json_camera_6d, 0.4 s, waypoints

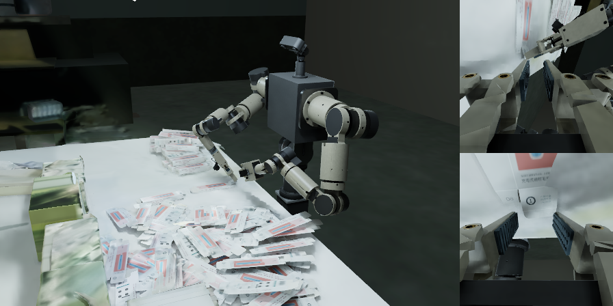R 17 119 2082, 54 72 44, -29 -33 90, 43. L 59 90 1905, -31 12 94, -27 -96 3, 17. Camera 861, 0 -94 -34
{"right": {"position": [0.017, 0.119, 2.082], "rotation": [-0.795, 0.606, -0.030, -0.286, -0.330, 0.899], "gripper": 0.043}, "left": {"position": [0.059, 0.090, 1.905], "rotation": [-0.910, 0.246, -0.333, -0.271, -0.962, 0.029], "gripper": 0.017}}

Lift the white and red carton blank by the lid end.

{"right": {"position": [0.007, 0.104, 2.073], "rotation": [-0.816, 0.574, -0.065, -0.276, -0.290, 0.916], "gripper": 0.046}, "left": {"position": [0.055, 0.096, 1.925], "rotation": [-0.904, 0.285, -0.317, -0.309, -0.951, 0.026], "gripper": 0.018}}
